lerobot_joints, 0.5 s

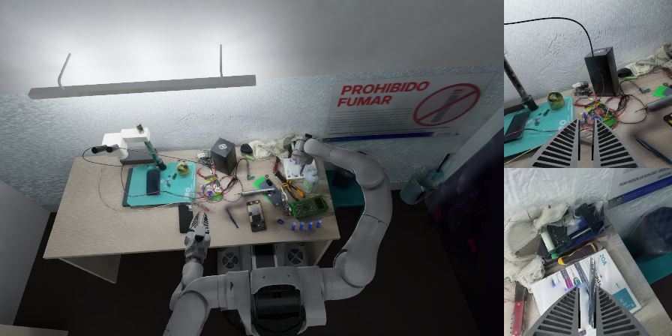R joints 24 -34 -131 -84 166 -8 -54, 676 -235 106, 40 -18 -90, -42 -91 0, 20. L joints 159 22 -19 -166 -13 27 10, 370 271 184, 93 -2 -37, -13 -95 -28, 18. Camera -146 49 1367, 53 -1 -85, -6 -100 -2
{"right_j1.pos": 24.0, "right_j2.pos": -33.8, "right_j3.pos": -130.8, "right_j4.pos": -84.2, "right_j5.pos": 165.6, "right_j6.pos": -8.2, "right_j7.pos": -54.0, "right_grip.pos": 17, "left_j1.pos": 158.8, "left_j2.pos": 22.1, "left_j3.pos": -19.4, "left_j4.pos": -166.2, "left_j5.pos": -12.6, "left_j6.pos": 26.8, "left_j7.pos": 9.6, "left_grip.pos": 15}

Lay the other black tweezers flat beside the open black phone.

{"right_j1.pos": 21.9, "right_j2.pos": -33.2, "right_j3.pos": -131.0, "right_j4.pos": -81.9, "right_j5.pos": 164.9, "right_j6.pos": -7.5, "right_j7.pos": -53.2, "right_grip.pos": 18, "left_j1.pos": 158.8, "left_j2.pos": 22.1, "left_j3.pos": -19.4, "left_j4.pos": -166.2, "left_j5.pos": -12.6, "left_j6.pos": 26.8, "left_j7.pos": 9.6, "left_grip.pos": 15}
